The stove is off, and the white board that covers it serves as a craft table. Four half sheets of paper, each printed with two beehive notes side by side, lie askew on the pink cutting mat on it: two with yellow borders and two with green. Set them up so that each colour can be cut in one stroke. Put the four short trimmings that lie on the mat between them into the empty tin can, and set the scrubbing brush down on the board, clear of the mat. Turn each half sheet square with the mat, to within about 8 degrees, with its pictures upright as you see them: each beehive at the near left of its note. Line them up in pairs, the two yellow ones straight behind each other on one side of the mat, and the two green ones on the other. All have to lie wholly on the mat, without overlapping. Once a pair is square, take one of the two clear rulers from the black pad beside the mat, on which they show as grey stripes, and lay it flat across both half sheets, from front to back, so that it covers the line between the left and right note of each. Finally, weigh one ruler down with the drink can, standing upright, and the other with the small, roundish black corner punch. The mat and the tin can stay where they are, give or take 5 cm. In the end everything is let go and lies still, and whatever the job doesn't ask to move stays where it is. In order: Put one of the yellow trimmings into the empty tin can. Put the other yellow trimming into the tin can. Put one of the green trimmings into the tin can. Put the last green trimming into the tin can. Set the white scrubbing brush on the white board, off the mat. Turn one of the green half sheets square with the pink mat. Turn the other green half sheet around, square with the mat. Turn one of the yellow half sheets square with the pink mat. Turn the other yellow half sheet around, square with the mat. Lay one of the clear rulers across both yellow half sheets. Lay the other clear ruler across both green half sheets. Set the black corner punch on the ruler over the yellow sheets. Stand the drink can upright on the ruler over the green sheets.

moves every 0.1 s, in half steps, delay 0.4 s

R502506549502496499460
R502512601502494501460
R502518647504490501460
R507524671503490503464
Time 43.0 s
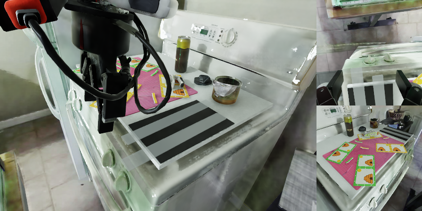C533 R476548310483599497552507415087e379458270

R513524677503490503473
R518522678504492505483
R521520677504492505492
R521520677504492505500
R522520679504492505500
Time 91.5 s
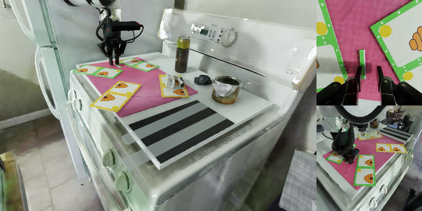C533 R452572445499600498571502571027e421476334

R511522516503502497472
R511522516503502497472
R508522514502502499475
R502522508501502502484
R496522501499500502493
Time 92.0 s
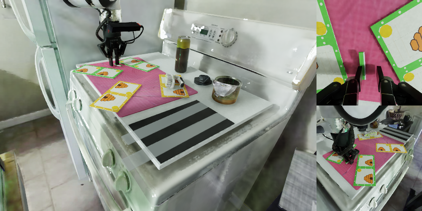C533 R452572445500600499571501570025e421476335

R496522501
R496522501
R496522501
R496522501
R496522501
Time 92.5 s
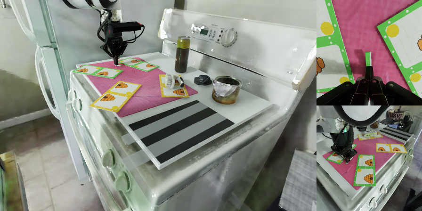C533 R454572446502600501571498570000e421476335

R498514501
R498508501
R498500499499500502528
R498492499499500502528
R521478502499500502525
R546464508497500503516
R544464508497500503507
R534470509
R517482508
R504490507497496505500
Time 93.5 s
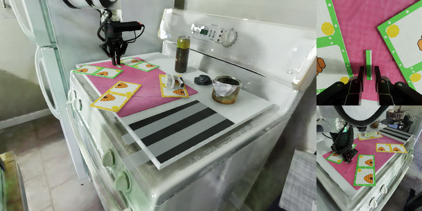C533 R455571446502600501572498569027e421476335

R502492506497496505500
R500490508
R500492506
R495494505
R495496504
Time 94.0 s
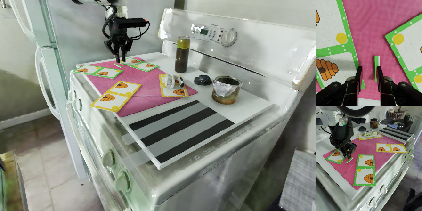C533 R460568447501600500572499569027e423477335

R494498502
R494500500
R496500499
hold
hold
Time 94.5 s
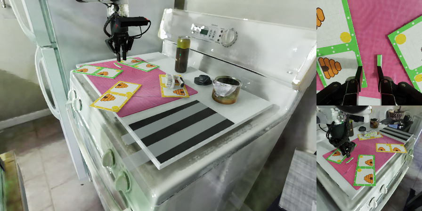C533 R460567448501600499571500570027e423478336

hold
hold
hold
hold
hold
